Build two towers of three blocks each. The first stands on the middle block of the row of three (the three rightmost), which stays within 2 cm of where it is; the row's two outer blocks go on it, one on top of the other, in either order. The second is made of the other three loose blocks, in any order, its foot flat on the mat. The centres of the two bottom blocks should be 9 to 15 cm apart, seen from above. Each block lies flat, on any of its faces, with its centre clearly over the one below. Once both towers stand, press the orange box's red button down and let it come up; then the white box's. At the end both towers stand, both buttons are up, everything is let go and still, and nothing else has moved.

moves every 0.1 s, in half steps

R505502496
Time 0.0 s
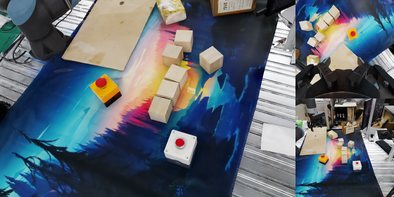C557 R432611405501600499407500462085

R516508487500508500500
R534518474500516500500
R553530463500524500500
R571544453502530501500
R585556448502536501500
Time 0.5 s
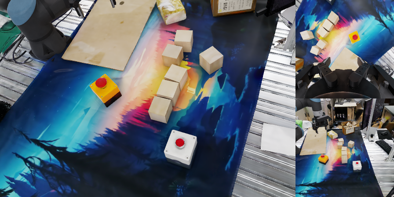C557 R443617397501600499403500478085

R596570446502540501500
R602584447500542500500
R607598450500546500500
R606608455502548501500
R605616464502546501500
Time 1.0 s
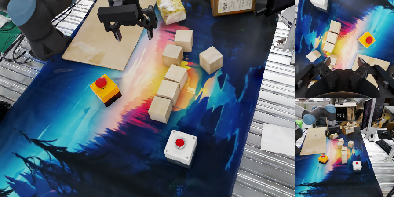C557 R466638386500600499401500513085

R600622472502544501500
R591624481500542500500
R580618488502540501500
R565608495502534501500
R552592501502528501500
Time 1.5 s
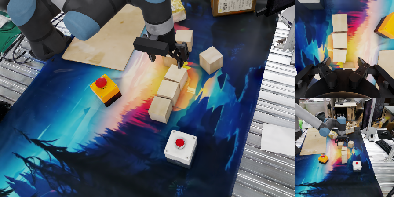C557 R485663381500600500409500542085

R538572504500522500500
R524546504500514500500
R509522504500506500500
R501506503
R499502502
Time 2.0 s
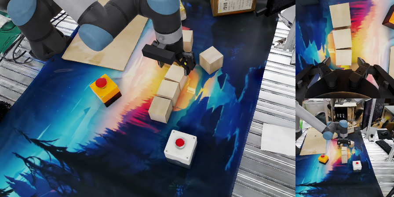C557 R489671382500600500413500549085

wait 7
R501514503
R501526503
R503534502
R502534501
R503534502
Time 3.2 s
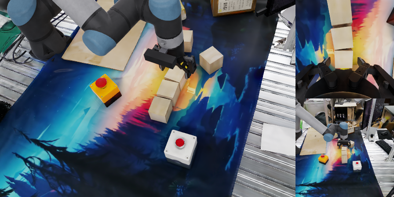C557 R490677382500600500413500549085

R502528501
R502520501
R500514500
R500508500500500500460
R500504500500500500460
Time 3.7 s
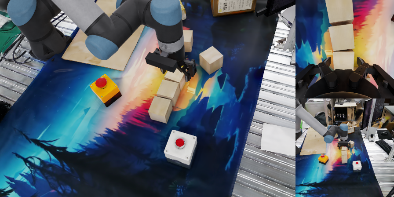C557 R490680382500600500413500549075

R500500500500500500460
R500500500500500500460
R500500500500500500460
R500498500500500500460
R504488505500500500460
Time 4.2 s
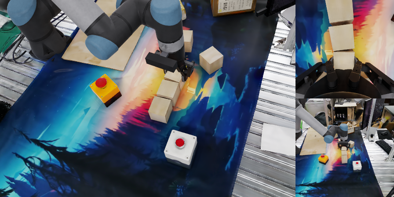C557 R490680382500600500413500549054

R507478512
R510474514
R507470507500498500490
R504466501500494500490
R502460497498492499490
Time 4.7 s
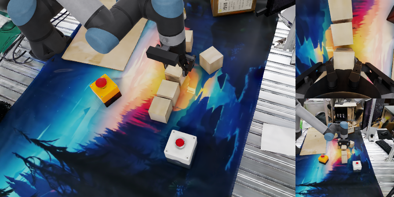C557 R491675384499600500412499547054

R502460497498490499490
R502466497499492497490
R503466499501492498490
R503464499498492499490
R502460497498490499490
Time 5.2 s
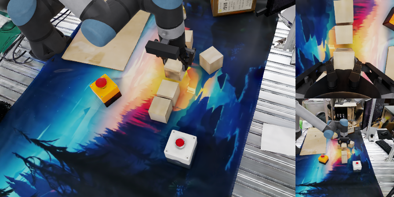C557 R491668384499600500409499542054

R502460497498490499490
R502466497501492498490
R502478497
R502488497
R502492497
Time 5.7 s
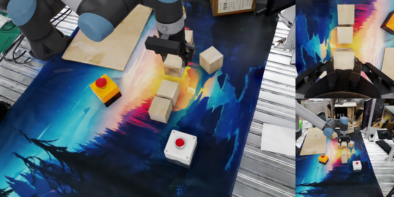C557 R491664384500600501408499538054

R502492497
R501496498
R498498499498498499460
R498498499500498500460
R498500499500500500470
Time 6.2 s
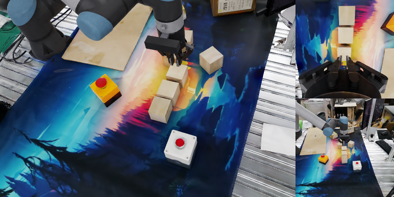C557 R491663384500600500407500537009

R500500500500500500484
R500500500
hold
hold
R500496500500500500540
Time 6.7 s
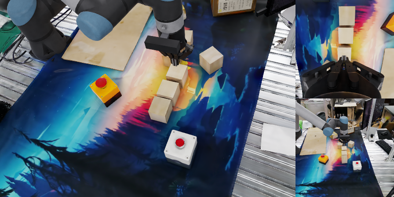C557 R491663384500600500407500537002

R500494500500500500540
R500494500500500500540
R500496500500500500540
R500498500500500500540
R500498500500500500540
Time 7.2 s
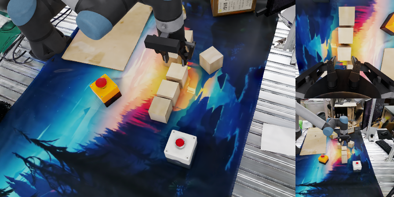C557 R491663384500600500407500537055

R500498500500500500535
R500498500500500500524
R500500500500500500512
hold
hold
R500512500
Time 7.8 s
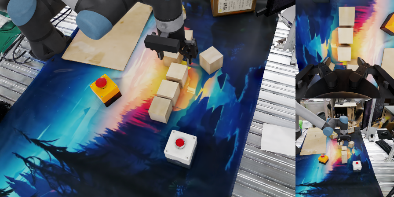C557 R491662384500600500407500537085

R500524500
R499534502
R499538502
R498538503
R499536502
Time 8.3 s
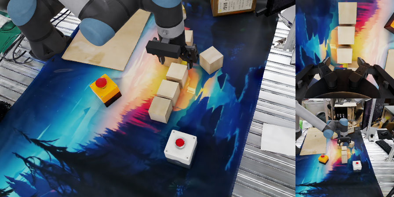C557 R491669384501600500407501537085

R498536503501502503500
R499538504
R498540506
R498540503
R498540503
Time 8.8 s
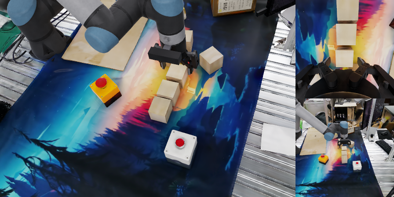C557 R491676384500600500408500538085

R498536503
R497528505
R497522505
R498516503502502501460
R498510503502502501460
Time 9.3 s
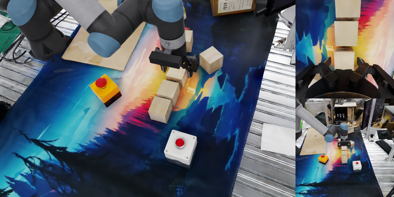C557 R491680384500600500408500538075

R498506503502500501460
R498504503500500500460
R498502503500500500460
R498500503500500500460
R499490502500500500460
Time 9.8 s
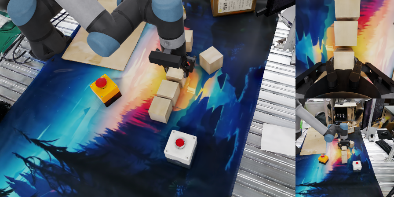C557 R491679384500600500408500538054

R499476502
R502470501
R501468503
R500468500
R500470500
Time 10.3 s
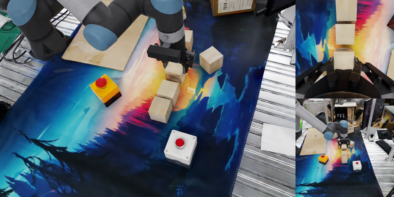C557 R491672384500600500408500538054

R502470501
R502468501
R502466501
R502466501
R500466500
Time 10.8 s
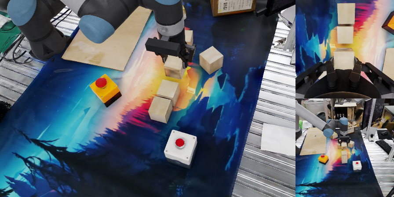C557 R491665384500600500408500538054

R500466500
R502478501
R502490501
hold
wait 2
R485498464
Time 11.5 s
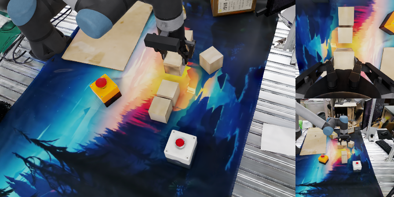C557 R491662384500600500408500538054

R453498397
R437496370
R456498414
R486500474
hold
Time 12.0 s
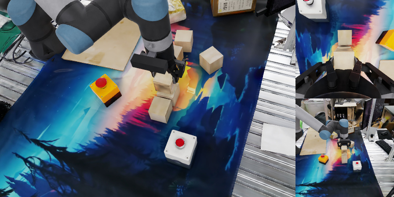C557 R483661367500600500408500538054

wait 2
R500512500
R500520500
R500520500
R498516499
R497514501
R497512501500498500531
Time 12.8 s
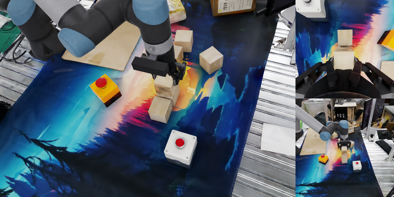C557 R483664367500600500408500538054

R499510502500498500531
R500506500500498500531
R499506502500500500522
R499492502502500501511
R499480502
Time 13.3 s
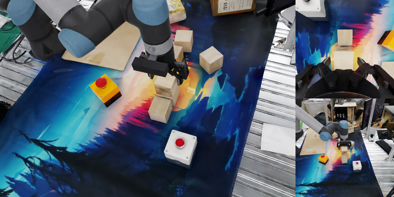C557 R483664367500600500407500538085

R500474500
R500474500511498495500
R502470501524498489500
R502470501527498489500
R500482500516500494500
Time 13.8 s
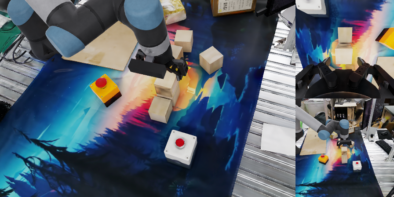C557 R483658368504599513407499537085

R498492499
R499496497
hold
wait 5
R488530463503498499500
R456586399508498496500
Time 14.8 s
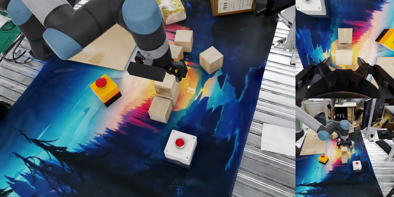C557 R481660364505599515407499536085

R442612373511498495500
R457576419507500497500
R487526477
hold
hold
R502504501
R502504501
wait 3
R499514502
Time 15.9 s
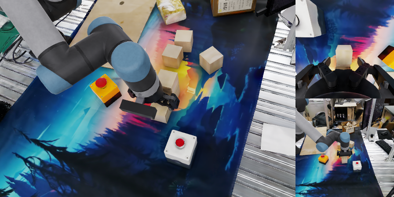C557 R475672351507598518407500536085

R499526502
R499534502
R500532500
R499532502
R499526502
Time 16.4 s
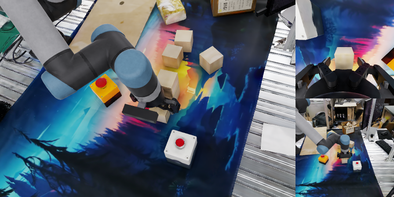C557 R475678351507598518407500536085

R499520502
R499514502
R499510502500500500460
R499506502500500500460
R499502502500500500460
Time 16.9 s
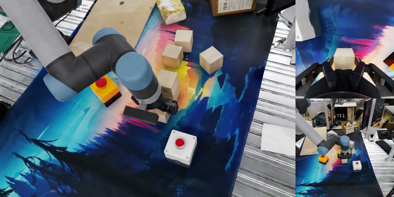C557 R475680350507598518407500536060

R499502502502500501460
R499500502502500501460
R499500502502500501460
R497488501500500500460
R497476498
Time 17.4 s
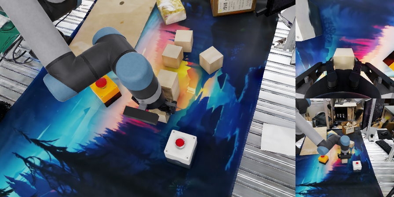C557 R475680351507598518407500536054

R496466495
R497464493
R497462491
R498464489
R498476492
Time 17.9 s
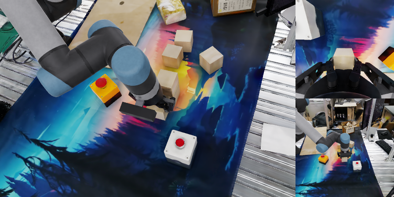C557 R475673350506598519407499536054

R499486494
R499492494
R499492494
R501492496
R499496497
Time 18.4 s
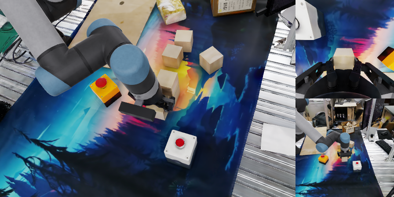C557 R475672349507598519407499536054

hold
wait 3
R501468498
R503402495500502500490
R501342496500504500490
R498350499
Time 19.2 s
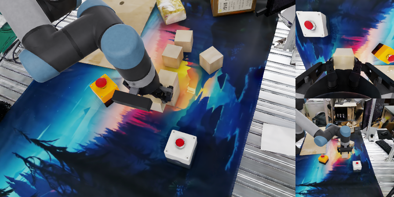C557 R475654349507598518407499537054

R498418503
R501478503
hold
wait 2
R519502536
R548504601
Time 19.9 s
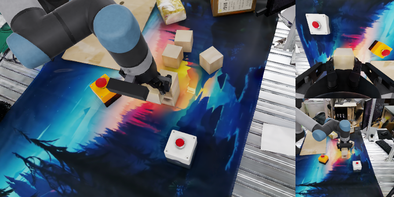C557 R476647352507598518407500537054

R560504628
R539504586
R513502528
hold
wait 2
R501510503
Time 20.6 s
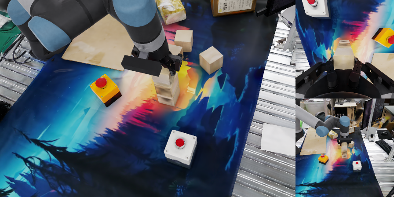C557 R482648366507598518407500537054

R500520500
R500522500
R500518500
R499510502500500500531
R499508502500500500531
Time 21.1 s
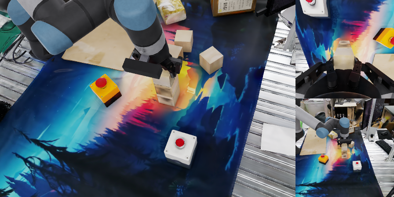C557 R482651366507598518407500537058

R500506500500500500531
R500502500502500501523
R500490500502500501512
R500478500
R500476500
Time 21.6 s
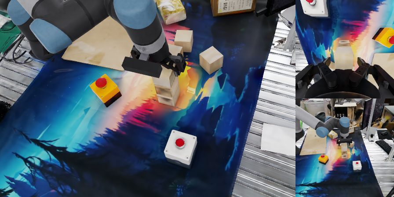C557 R482649366507598519407499537085

R500474500497502501500
R501472498492502502500
R501466498488504504500
R501464498487502506500
R501464498489502505500
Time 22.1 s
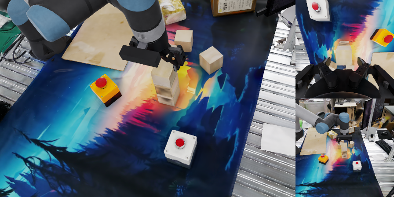C557 R482642366505599512408500539085

R501472498492502504500
R501472498491502503500
R498470499491502503500
R498464499488502504500
R500464500489504505500
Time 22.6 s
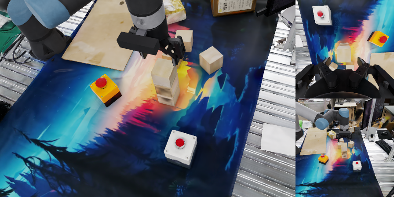C557 R482636365502600505409500541085

R501462498488504504500
R501472498491502503500
R500484500
R500494500
hold
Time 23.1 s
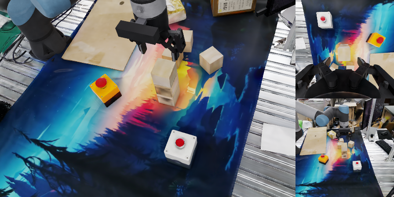C557 R482632365500600500409500542085

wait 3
R509518515
R526568558
R543628617
R542672666
R524680686
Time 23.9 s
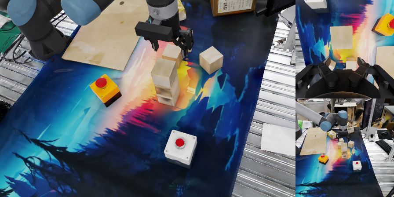C557 R489654387500600499409500542085

R504656672
R492606622
R492552559
R496516514
R497506501
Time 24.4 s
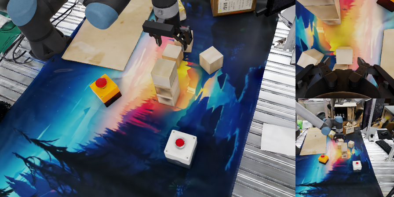C557 R488671406500600499409500542085

R497506501
R499506502
R499506502
R500504500
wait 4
R500512500
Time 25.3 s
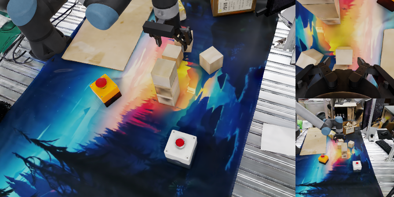C557 R488672406500600500409500542085

R500520500
R498528499
R498524499
R497524501
R500520500
